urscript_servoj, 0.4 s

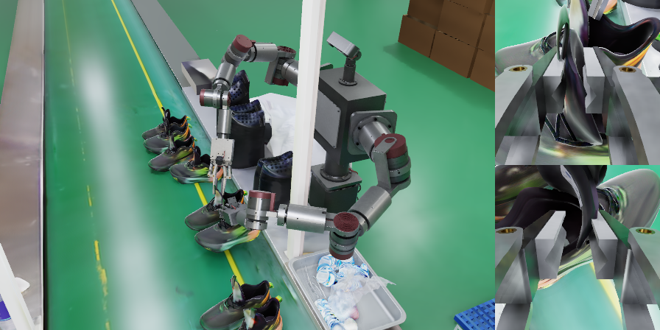R joints 15 94 -26 -46 123 47 -1, 482 39 178, 26 46 -85, 87 -50 0, 18. L joints 15 48 -19 -61 -136 62 68, 493 159 191, -1 -87 -49, -100 -3 6, 11. Camera 874 1405 1267, -29 -77 -56, -94 35 0
servoj([0.2673, 1.6390, -0.4524, -0.7941, 2.1381, 0.8232, -0.0203]) # right
rq_move(200) # right
servoj([0.2579, 0.8399, -0.3262, -1.0579, -2.3709, 1.0847, 1.1953]) # left
rq_move(220) # left

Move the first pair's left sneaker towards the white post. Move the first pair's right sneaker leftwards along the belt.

servoj([0.2369, 1.6966, -0.4483, -0.7328, 2.1316, 0.8273, -0.0165]) # right
rq_move(255) # right
servoj([0.2884, 0.8179, -0.3395, -1.0397, -2.3848, 1.1115, 1.2414]) # left
rq_move(255) # left
